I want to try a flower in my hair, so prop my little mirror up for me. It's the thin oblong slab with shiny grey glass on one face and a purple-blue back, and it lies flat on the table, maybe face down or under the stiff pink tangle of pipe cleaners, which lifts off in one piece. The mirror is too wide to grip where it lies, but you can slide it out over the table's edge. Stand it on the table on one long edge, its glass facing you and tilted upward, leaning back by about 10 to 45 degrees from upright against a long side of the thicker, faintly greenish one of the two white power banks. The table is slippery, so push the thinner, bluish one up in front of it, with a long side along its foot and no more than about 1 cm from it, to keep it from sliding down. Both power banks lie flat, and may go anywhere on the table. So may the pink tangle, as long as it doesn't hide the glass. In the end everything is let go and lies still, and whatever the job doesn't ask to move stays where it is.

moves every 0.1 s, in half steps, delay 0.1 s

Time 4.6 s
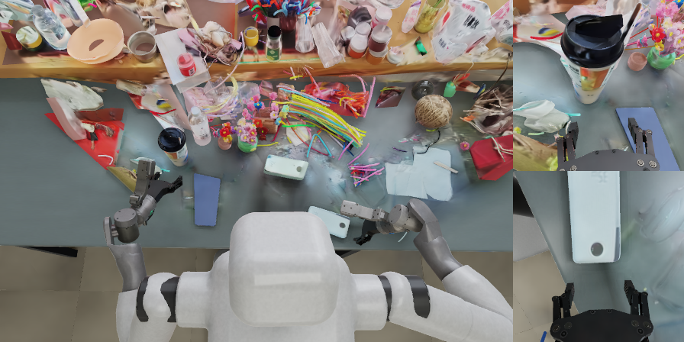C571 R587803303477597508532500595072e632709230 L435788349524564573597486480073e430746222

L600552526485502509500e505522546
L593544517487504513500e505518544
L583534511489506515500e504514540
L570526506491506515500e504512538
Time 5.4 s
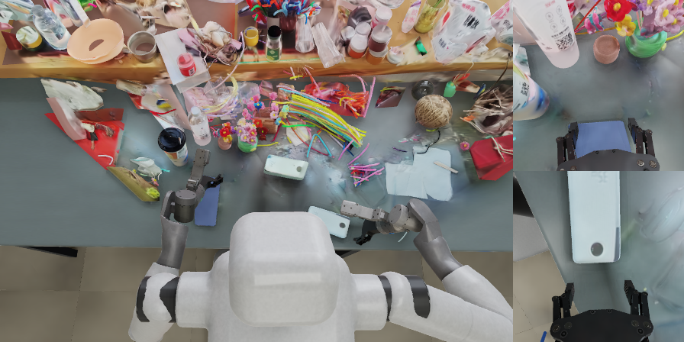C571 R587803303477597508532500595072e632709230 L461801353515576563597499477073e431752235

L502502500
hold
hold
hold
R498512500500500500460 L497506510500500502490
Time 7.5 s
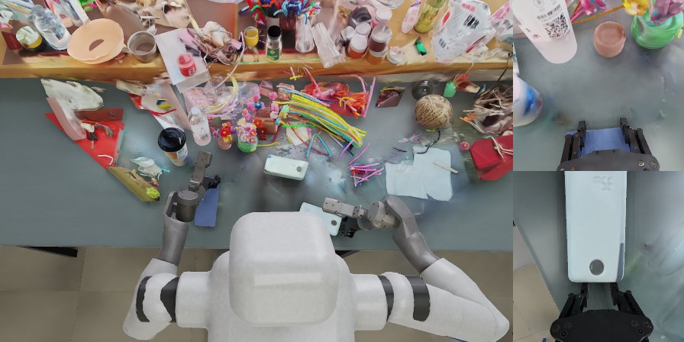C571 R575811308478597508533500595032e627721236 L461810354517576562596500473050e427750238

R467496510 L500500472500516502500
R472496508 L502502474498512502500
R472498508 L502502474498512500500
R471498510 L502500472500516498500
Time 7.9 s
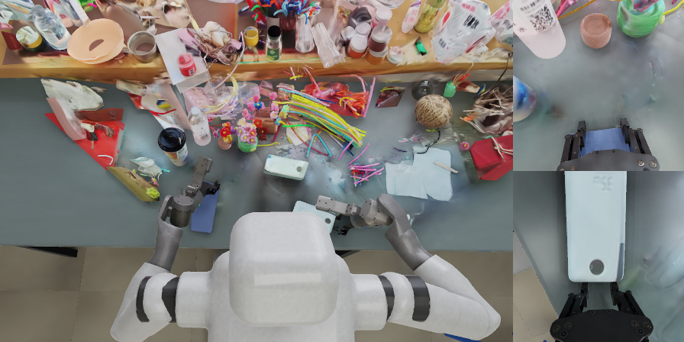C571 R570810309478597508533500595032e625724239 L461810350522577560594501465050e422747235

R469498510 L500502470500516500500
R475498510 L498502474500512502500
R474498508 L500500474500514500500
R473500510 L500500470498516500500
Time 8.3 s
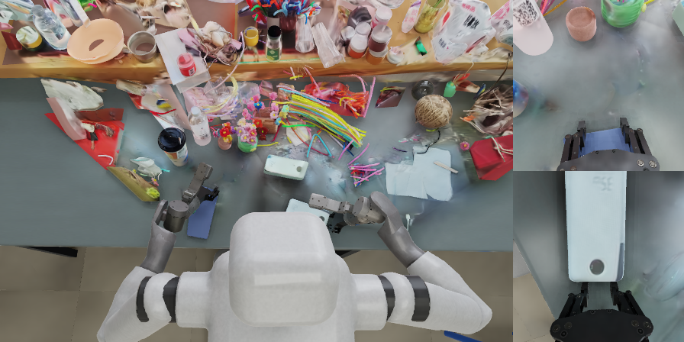C571 R565810311478597508532500595032e623728241 L461810345528576558590501456050e416743233

R469500510 L496502468498516500500
R475498510 L499500476500512500500
R475498510500496500500 L494502474500512500500
R475500512500492500500 L496500472500514500500
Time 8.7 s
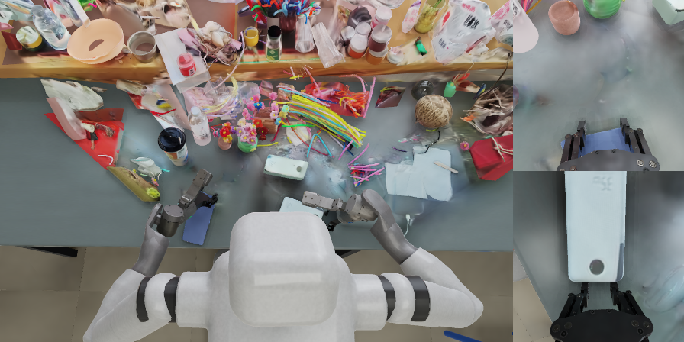C571 R560810313478597508532500595032e621731244 L461810339534576555585500447050e410738231

R471498514500492502500 L492500470500516502500
R479498511 L495500476500512500500
R477498511500496500500 L493502476498512500500
R475500510500494500500e496502532 L492500472500516500500
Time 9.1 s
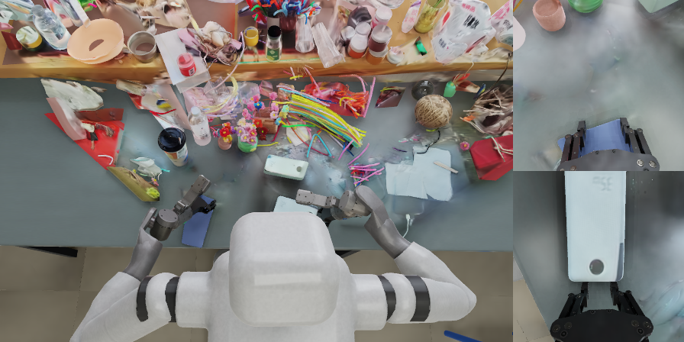C571 R555810315477597507528500596032e619733249 L460810334539576551579500439050e405733230

R471498512500492502500e496502534 L490500471500516500500
R481498511 L490502475498512502500
R479498511500496500500 L491502477498512502500
R475500510500494500500 L490500475500514500500
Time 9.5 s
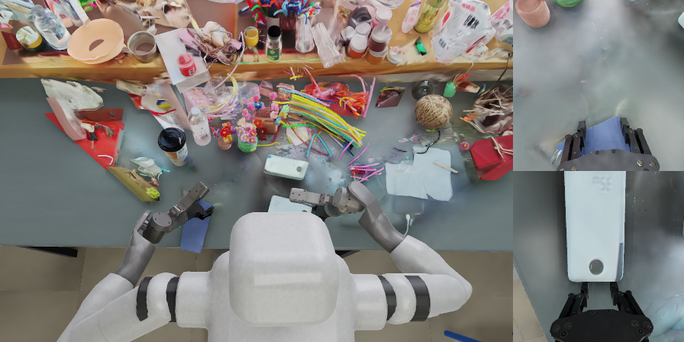C571 R551810317477597505524500597032e618734254 L458810329544577547573500431050e401728230

R471500512500494500500 L486500471500516500500
R477498509500494500500 L488502475500512500500
R476498507e496498528 L485504479498508502500
R472498508500494500500e496498530 L483504477498508500500
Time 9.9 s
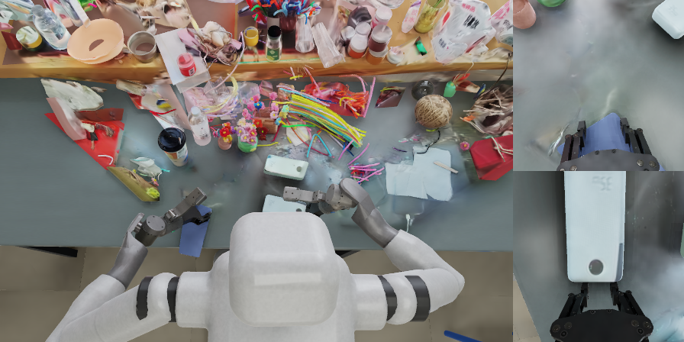C571 R545810319477597504520501598032e615735259 L457810324549576542565501424050e397722229

R473498512500492500500 L480502475500510500500
R479498509 L483504479498508502500
R478500505 L483504483
R476500503 L481502485
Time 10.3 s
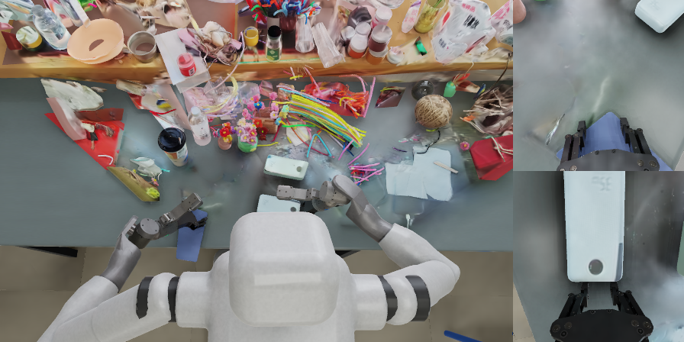C571 R541810321477597504517500599032e614736264 L453810320550577540561501421050e395719229

R476498503 L481502485
R484498503e499496518 L487502489
R498492500e511488513 L498494496
R510484499 L506486504
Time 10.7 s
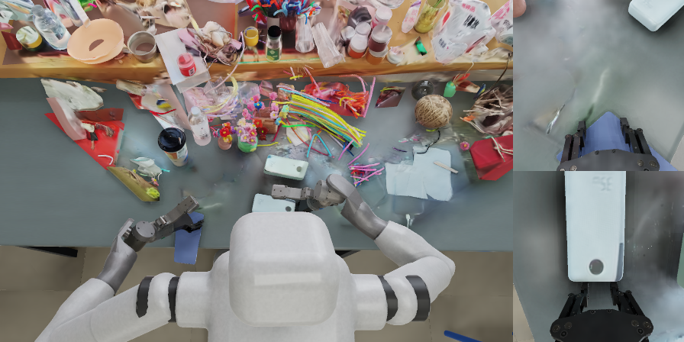C571 R538810321476597503517501599032e612736266 L451810318550577540561501421050e394716228

R508476500 L506476506
R504472500 L504472504
R504472502 L504474502
R502472502 L504474502
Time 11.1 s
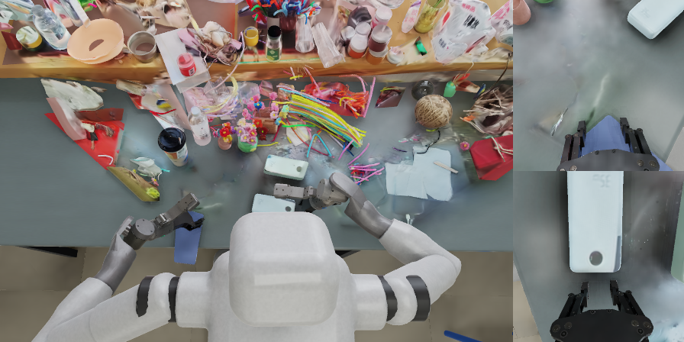C571 R540805321477597503517501599032e615733267 L452805319550577540561500421050e393715228

R502472500 L502474502
R500482502e513484511 L502484500
R500494502e509488510 L502496498
hold
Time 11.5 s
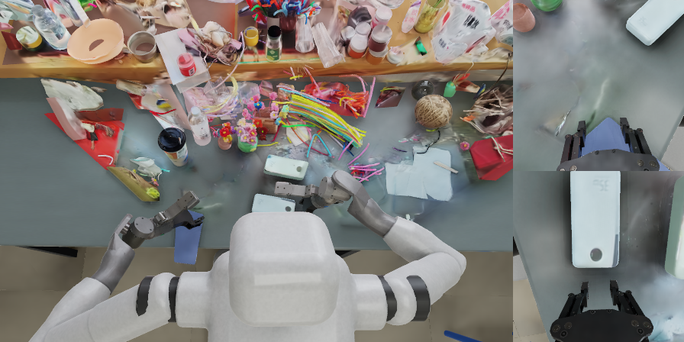C571 R540802321476597503517501599032e617731268 L452802319550577540561501421050e392713227

hold
hold
L500500492504500504500
L499500484509498510500
L501498476513498513500
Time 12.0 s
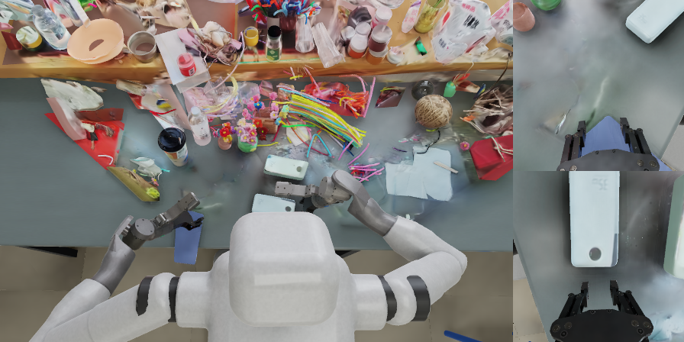C571 R540802321477597503517501599032e617731269 L452802319548577541561504421050e393712226

L500498470515498515500
L500498468515498515500
L503498478508498508500
L503498478509500510500
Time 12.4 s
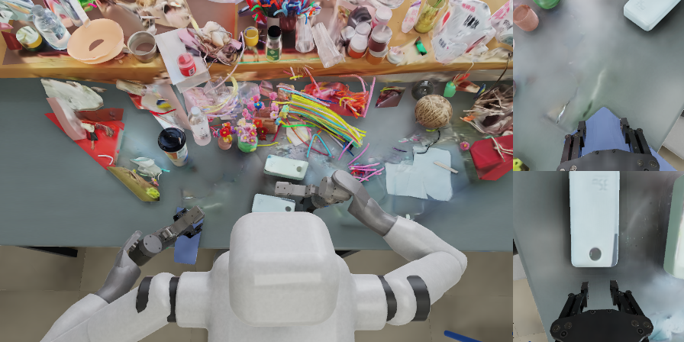C571 R540802321477597503517501599032e617731269 L451802313539578550561519423050e394709219

L499496478515498515500
L504498468515498515500
L505500476509498510500
L505502476509498510500
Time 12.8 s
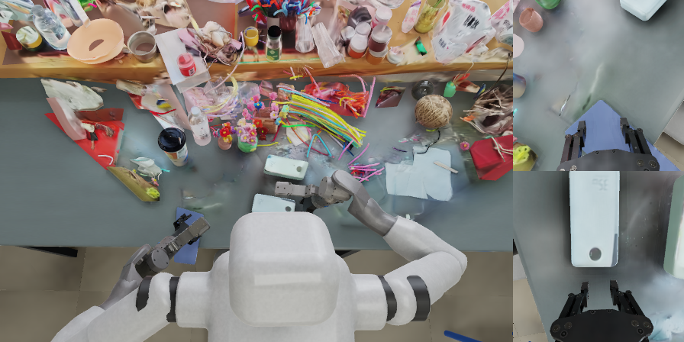C571 R540802321477597503517501599032e617731269 L451801309530576558559533426050e396706214

L498500474515498515500
L502502464513498515500
L504500474508498508500
L503500476509498510500
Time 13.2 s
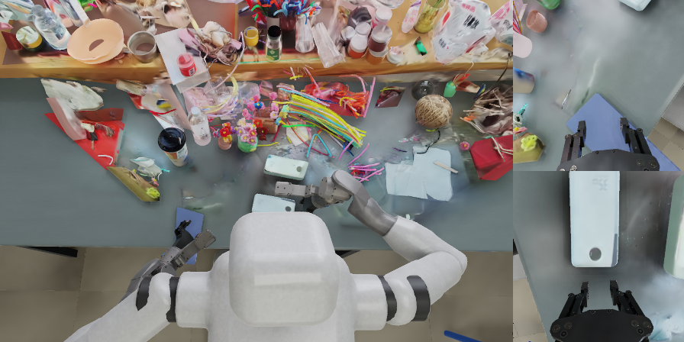C571 R540802321477597503517501599032e617731269 L450801305522573565555546430050e398704210

L498498474515498515500
L500502466513498515500
L500506474507498510500
L499506476509498510495
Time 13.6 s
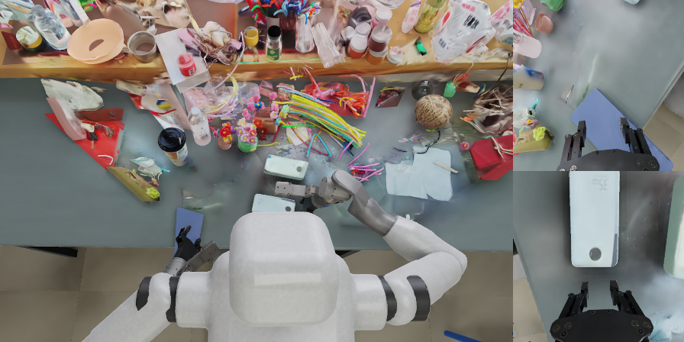C571 R540802321477597503517501599032e617731269 L450800300514568572550558436050e401703206

L496502474515498515495
L500506464513496517500
L500506474507498512500
L501504476507498510500
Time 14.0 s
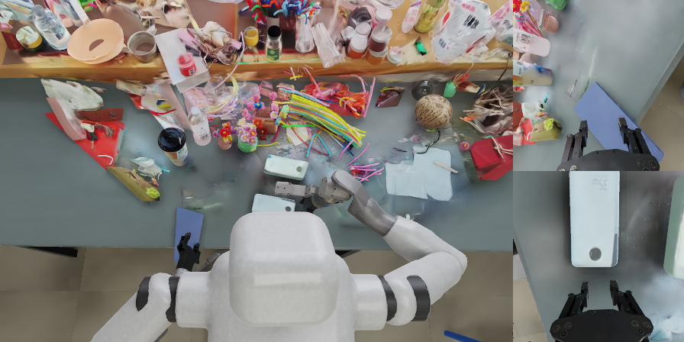C571 R540802321477597503517501599032e617731269 L450801295506561579544569443046e405705202

L495500476515498515500
L498506466515498517500
L499506478507498512500
L499504480509498510500e510512495
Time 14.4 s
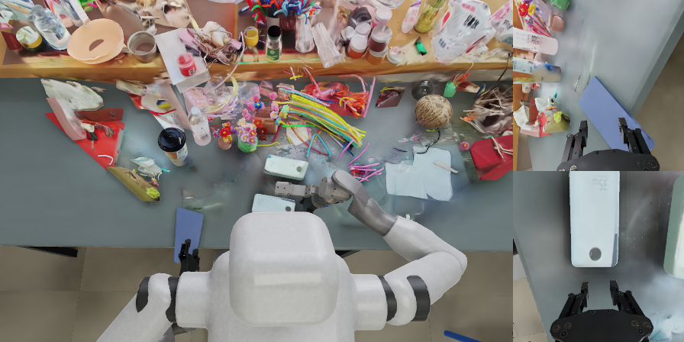C571 R540802321477597503517501599032e617731269 L449801291500554584537578450046e409706199

L499498478515498515500e518516493
L500506466513498519500
L501504478509498512500
L499506480509498510500
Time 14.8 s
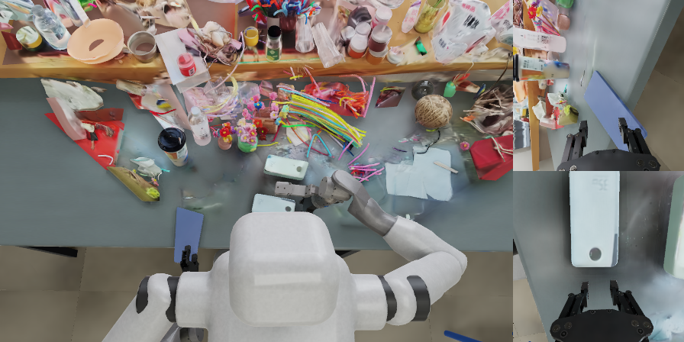C571 R540802321477597503517501599032e617731269 L449800286494546589529586458046e413709197

L497500478515498515500
L498504468515498517500
L499504478509498512500
L499510484507498510500
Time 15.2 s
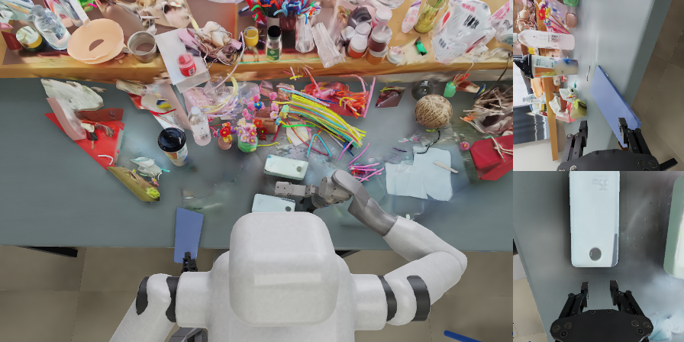C571 R540802321477597503517501599032e617731269 L448801281488536593519592467046e419712194

L501508484511498511500
L501512480511498511500
L501512482509498510500
L499508490504500506500
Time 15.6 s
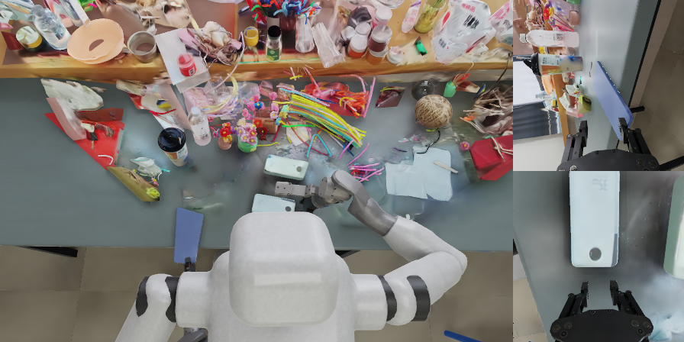C571 R540802321477597503517501599032e617731269 L448802278484527595512596474046e423715193

L502510494504500504500
L502510496504500504500
L502512496502498504500
L502510496504498504500
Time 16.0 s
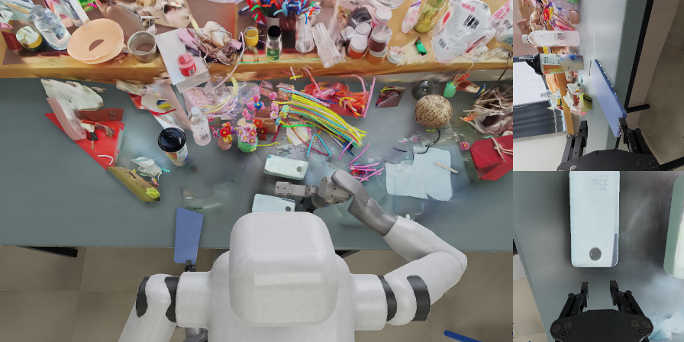C571 R540802321477597503517501599032e617731269 L448804277483525595509597476046e427718193

L502510496
L502510496502500502500e528506492
L502508496504500502500e529506490
L496512492502498504500
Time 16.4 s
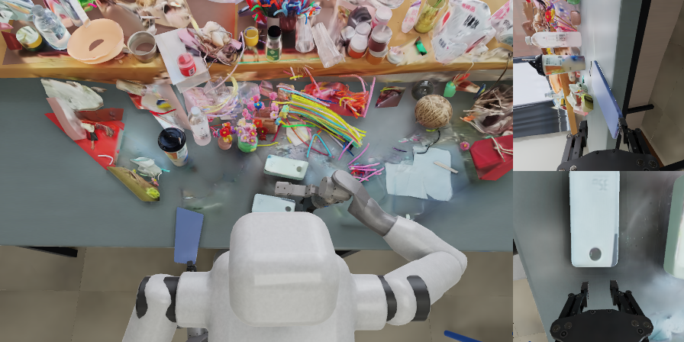C571 R540802321477597503517501599032e617731269 L449805276483522596508597479046e430720193

L500508496
L500506498502500502500
L500504498
L502506498502500502500e526504494
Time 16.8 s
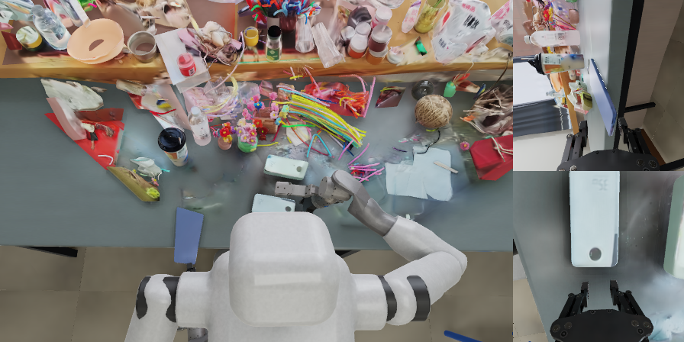C571 R540802321477597503517501599032e617731269 L448807275483521596506598480046e433721192

L502506498e530506492
L496510494502496502500
L498510494
L500508498502500502500
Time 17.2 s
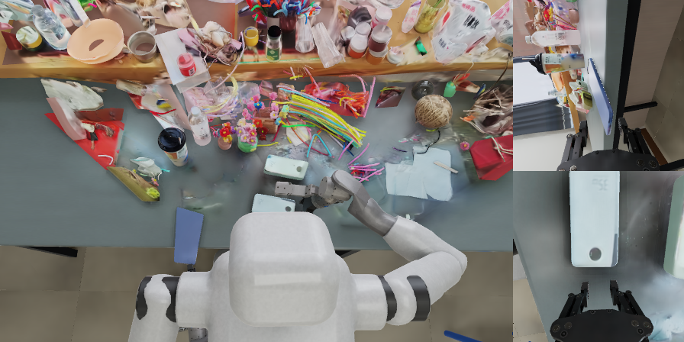C571 R540802321477597503517501599032e617731269 L448808275482519596505598481046e436722192

L500506498
Le518504497
Le516500495
L498502498
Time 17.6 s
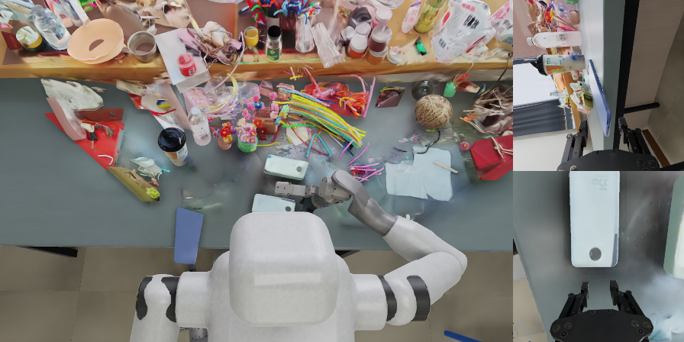C571 R540802321477597503517501599032e617731269 L449809275482518597504598483046e438723192

hold
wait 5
L497504510506500504500
L495508522514500503500
L496506526514500503500
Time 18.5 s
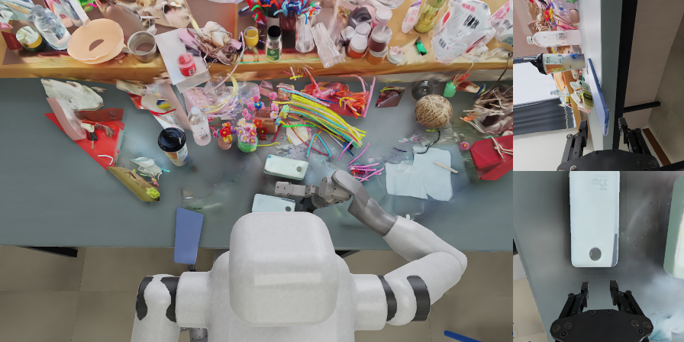C571 R540802321477597503517501599032e617731269 L448810275482515597503599485046e440725193

L494506526508500502500
L494504528506500502500
L494502532506500502500e517518511
L496502526e518514507
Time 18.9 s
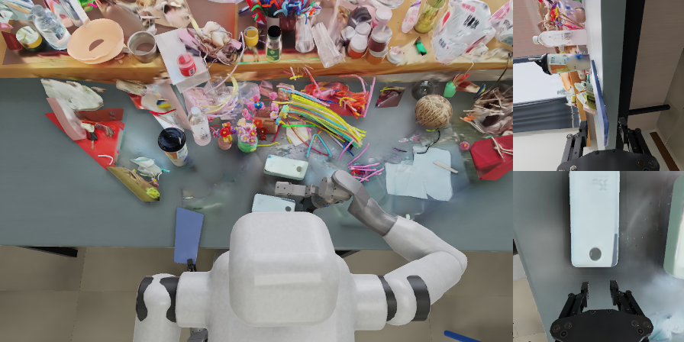C571 R540802321477597503517501599032e617731269 L447811281482509598501600491046e441730196

L491502523
L493502524
L496500526
L495498518
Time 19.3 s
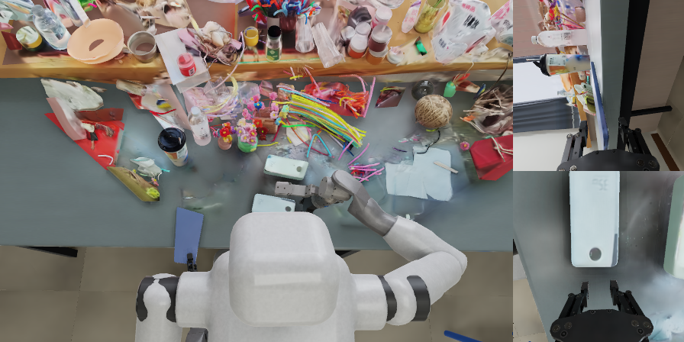C571 R540802321477597503517501599032e617731269 L447812286481509598502600492046e443732197

L497494510502500502460
L498494504502500502460
L498494504502500500468
L498496504502500500487
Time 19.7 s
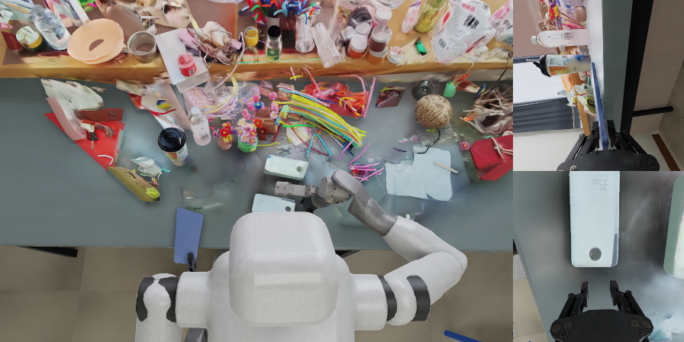C571 R540802321477597503517501599032e617731269 L446812287481508598501600492012e442732198

L494496502500512500490
L490492501500524500490
L488494501498530500491
L490498501498530500491e452484505
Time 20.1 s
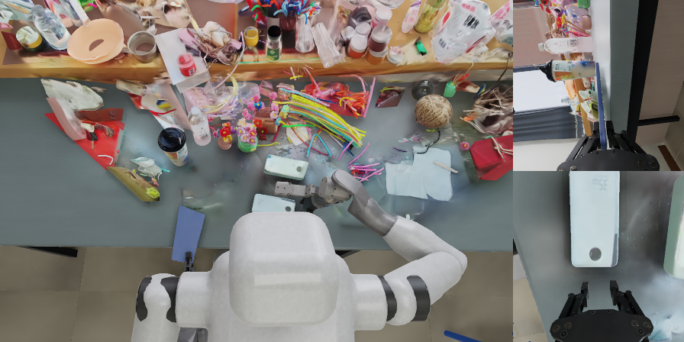C571 R540802321477597503517501599032e617731269 L445810287495507600501600493009e436730198

L494498500498526502491e466488504
L488500499500522502491
L488500501500524500491
L490500501500524500491
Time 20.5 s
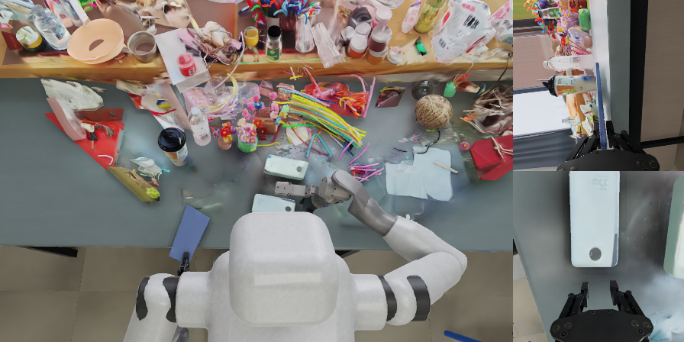C571 R540802321477597503517501599031e617731269 L443809287513507599499600493009e428728200

L494500500500516502491
L496502500500514502491
L498504500500518500491
L494504502500520500491
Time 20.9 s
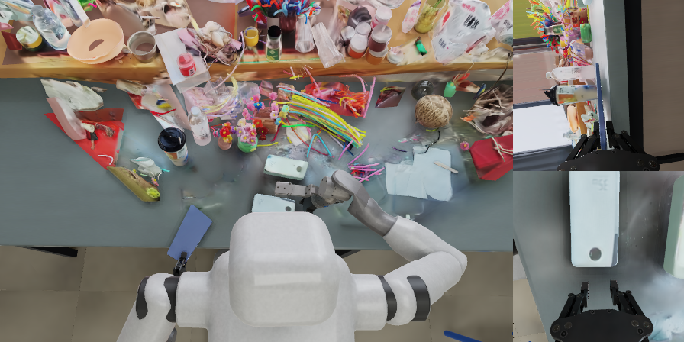C571 R540802321477597503517501599031e617731269 L442809287523507597498600493009e422728202

L494504500500520500491
L496504500498514500491e490502509
L496506500498512500491e496504506
L494508498500512500491
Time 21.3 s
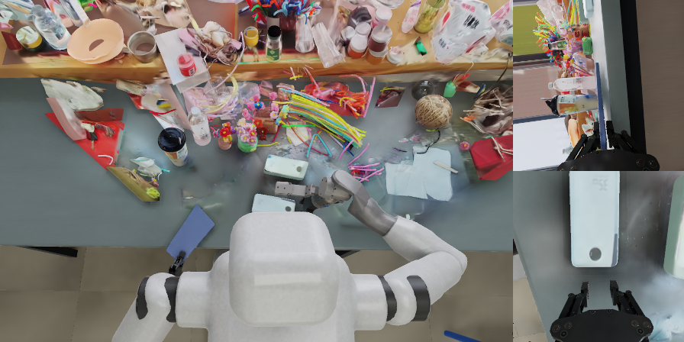C571 R540802321477597503517501599031e617731269 L441810288535506593498600494009e418728206

L494510498500514502491
L494512498498514502491
L498510498498510502491
L500508496496504502519
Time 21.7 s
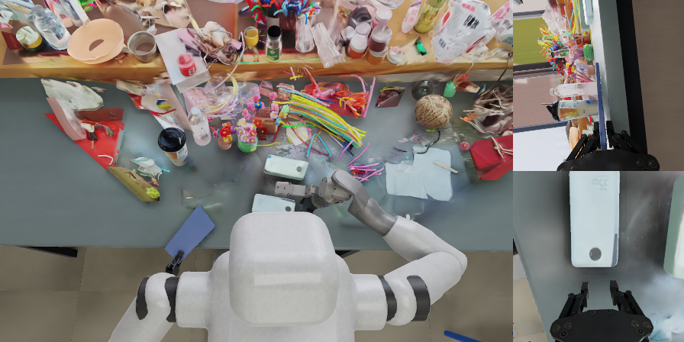C571 R540802321477597503517501599031e617731269 L440810288543505590497600495009e416729209

L502508494496502500519
L502502496500502498515
hold
hold
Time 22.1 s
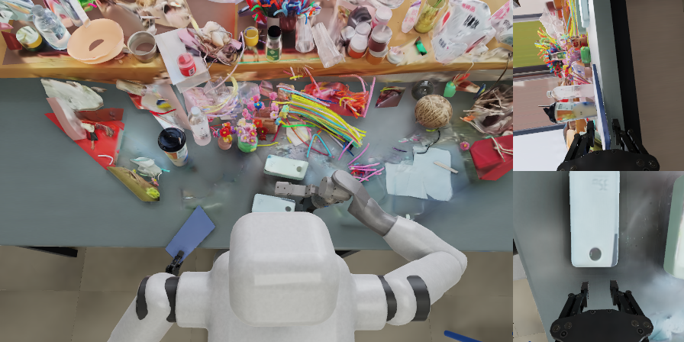C571 R540802321477597503517501599031e617731269 L440812287544507590497600493027e416729209

hold
hold
L500498502500490500500
L498500502500478500500
L500502500500468500500
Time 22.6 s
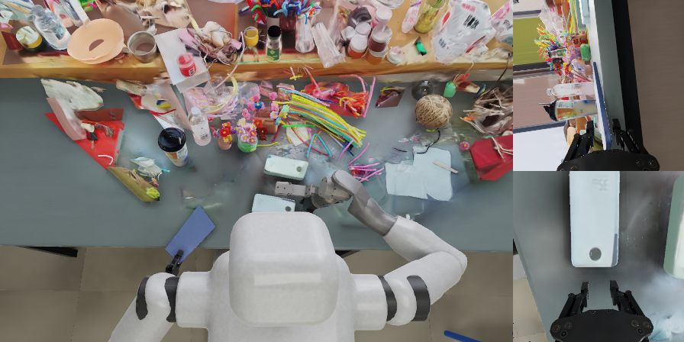C571 R540802321477597503517501599031e617731269 L440812288540507592497600494027e417729208

L500502500500464500500
L500500498500464500500
L498500498500464500500
L496500500500462500500e570506470
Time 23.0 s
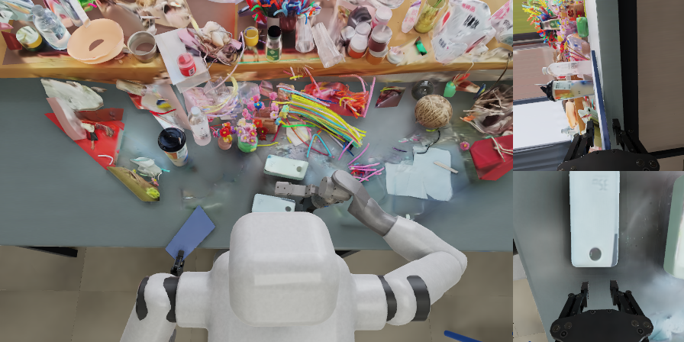C571 R540802321477597503517501599031e617731269 L439812288512507599498600493027e429730201

L498500500500462498500e575506474
L496498500500462498500
L496498500500462500500
L498500500500468500500
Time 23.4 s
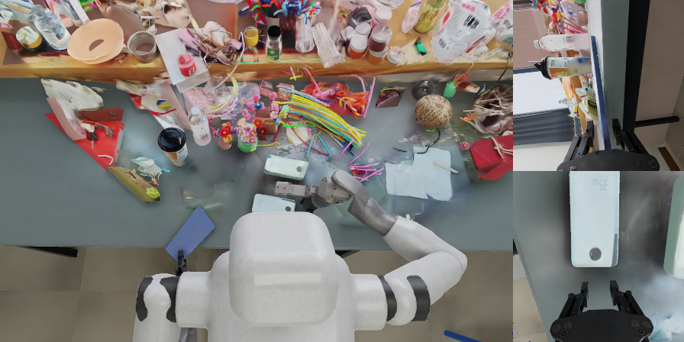C571 R540802321477597503517501599031e617731269 L439812288489507599501600493027e441731197

L498500500500472500500
L496500500500484500500
hold
hold
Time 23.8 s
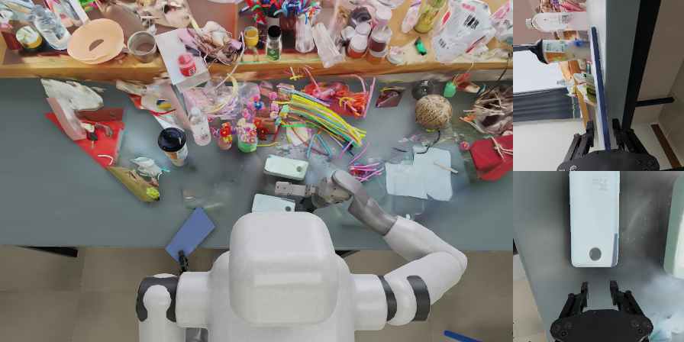C571 R540802321477597503517501599031e617731269 L439812288474507596502600493027e449732197

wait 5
L500500504500496500492
L500500508500494500492
L502496508500496500475
L500494502500498500479
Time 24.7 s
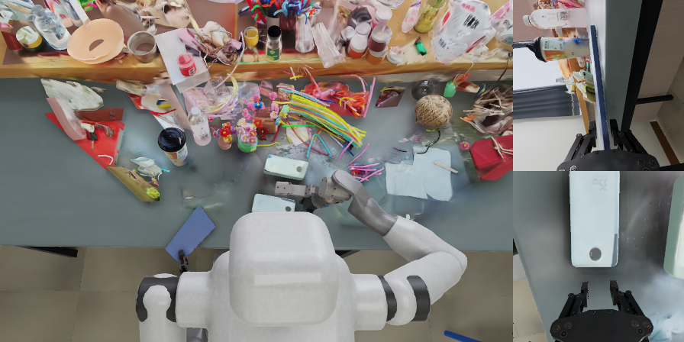C571 R540802321477597503517501599031e617731269 L439812289471508595502600493010e450733197

L500496500500500500490e486500501
L500502496500500500491e486500503
L502492498500502500491
L502482498
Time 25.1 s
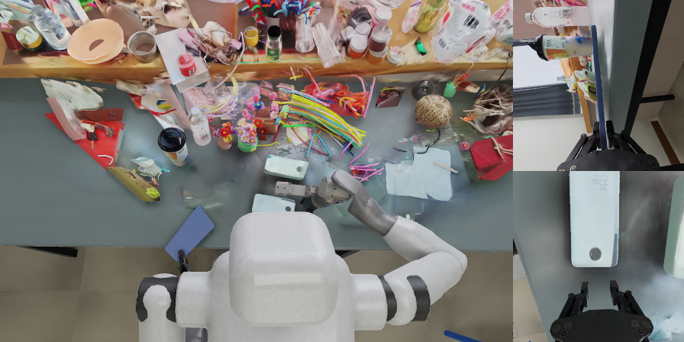C571 R540802321477597503517501599031e617731269 L438810289471507595503600494009e449732196

L502474498
L502468498
L502468500
L502468500e475480487
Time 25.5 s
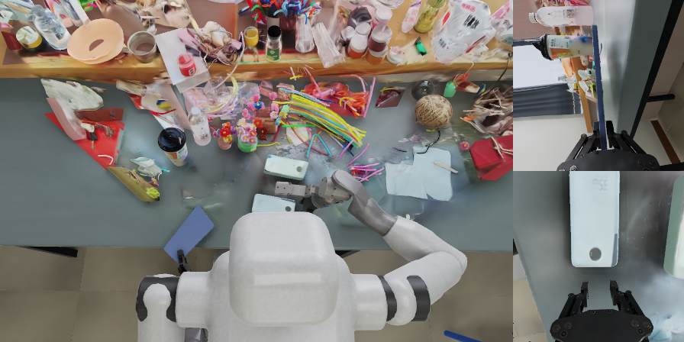C571 R540802321477597503517501599031e617731269 L438805289471508595503600493009e447728194

L502468500e473480490
L506480500
L504492500
hold
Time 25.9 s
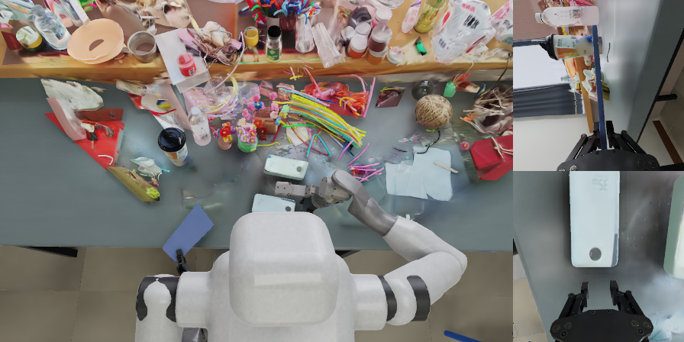C571 R540802321477597503517501599031e617731269 L438802289471507595503600493009e444726192

hold
L512488525504498496491e492508506
L539464584511496481491e473528526
L576438640516498463491e453548549
L607422650515502451491e444554565
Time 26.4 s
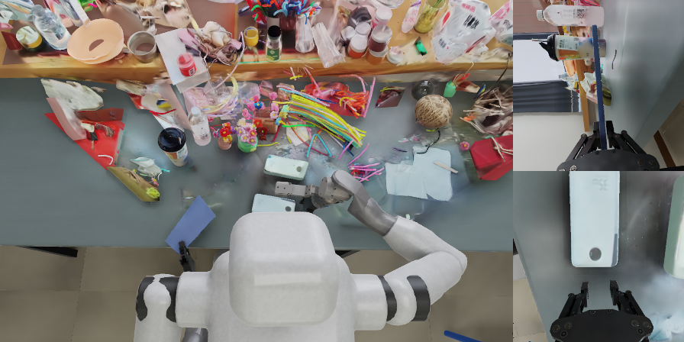C571 R540802321477597503517501599031e617731269 L445797303468508594516599497009e440730197

L613428617507508451491e448546563
L586448569502510468491e465528546
L540472528501506488491e485512521
L510492507
